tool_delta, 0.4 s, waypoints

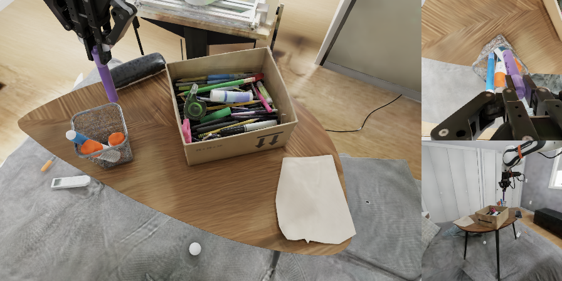R -171 312 303, -13 97 -22, 94 4 -35, 17. Camera 552, 0 90 44, 100 0 0

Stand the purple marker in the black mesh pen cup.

R486491504496499491483
